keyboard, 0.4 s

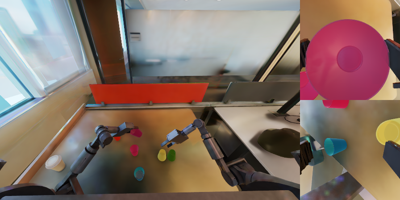R 123 722 408, -69 72 -12, 67 69 28, 78. L -139 687 527, 55 66 51, 77 -64 1, 77. Base. Camera 933, 0 58 82, 100 0 0

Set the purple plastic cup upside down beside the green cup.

R> a39 r44 s6 k6 e6 j20 x1 L> a6 r36 s49 l23 x7
